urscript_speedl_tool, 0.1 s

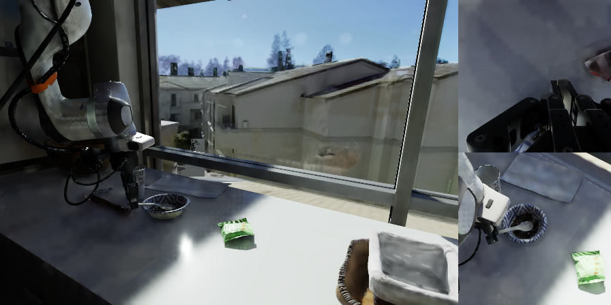R -273 337 735, 10 99 5, -50 0 87, 10. Camera 395, 0 23 97, 100 -2 0

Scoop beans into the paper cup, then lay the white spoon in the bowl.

speedl(in_tool([-0.003, -0.004, -0.003, 0.00, 0.00, 0.00]), a=5)
rq_move(255)
